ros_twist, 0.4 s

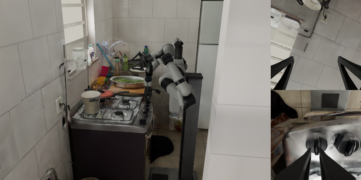R 216 -171 18, 1 0 -100, 0 100 0, 16. L 285 256 452, 93 -5 -37, -10 92 -38, 89. Camera 71 1790 832, 12 -93 -34, -99 -13 0

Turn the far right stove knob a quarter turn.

right_twist: {linear: {x: 0.001, y: 0.002, z: 0.000}, angular: {x: 0.01, y: 0.00, z: 0.02}}
right_gripper: {position: 0.000}
left_twist: {linear: {x: 0.000, y: 0.000, z: 0.000}, angular: {x: 0.00, y: 0.00, z: 0.00}}
left_gripper: {position: 0.090}
